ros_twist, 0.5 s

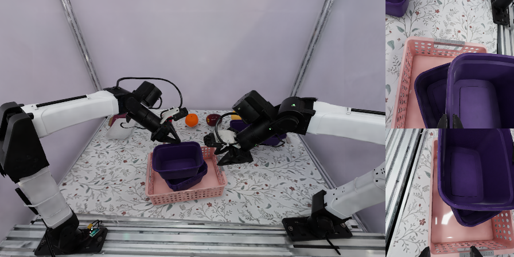R 140 -82 216, 9 64 -76, 98 9 20, 35. L 243 54 204, -10 -71 -70, -97 -7 21, 4. Camera -225 11 638, 78 -3 -63, -5 -100 -2

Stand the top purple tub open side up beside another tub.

right_twist: {linear: {x: -0.004, y: 0.001, z: 0.001}, angular: {x: -0.01, y: 0.00, z: 0.01}}
right_gripper: {position: 0.036}
left_twist: {linear: {x: 0.001, y: -0.001, z: 0.001}, angular: {x: -0.01, y: -0.01, z: 0.00}}
left_gripper: {position: 0.000}
